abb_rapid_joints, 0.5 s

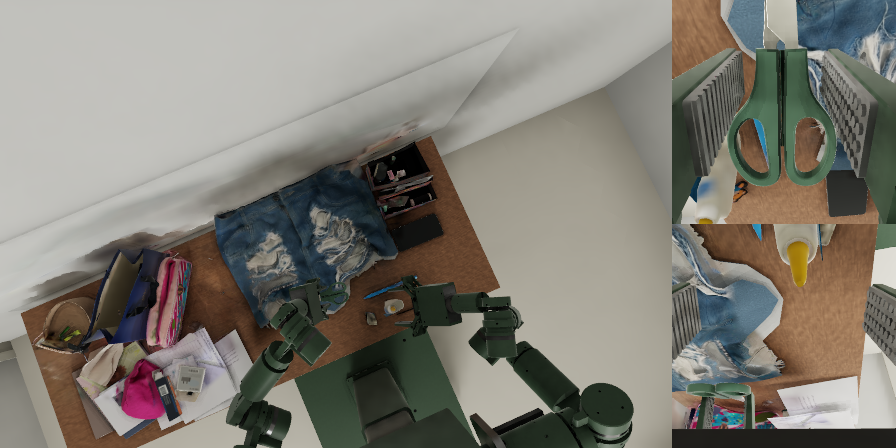R joints 135 -99 61 116 46 -127 -9, 338 -140 184, 11 48 -87, -98 21 0, 79. L joints -137 -117 135 -75 -30 114 -145, 433 23 163, -3 -22 -98, 98 -17 1, 38. Camera 484 -30 1458, 9 -4 -100, -40 -92 0
T_ROB_R: MoveAbsJ [135.0,-99.4,60.9,115.9,46.3,-126.8,-8.8], vmax, fine, tool0;
T_ROB_R: g_MoveTo 79.2;
T_ROB_L: MoveAbsJ [-137.5,-117.0,134.7,-74.9,-29.8,113.6,-144.6], vmax, fine, tool0;
T_ROB_L: g_MoveTo 38.5;

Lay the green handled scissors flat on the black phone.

T_ROB_R: MoveAbsJ [145.3,-107.7,59.5,96.1,42.5,-123.5,-11.7], vmax, fine, tool0;
T_ROB_R: g_MoveTo 79.9;
T_ROB_L: g_MoveTo 33.8;
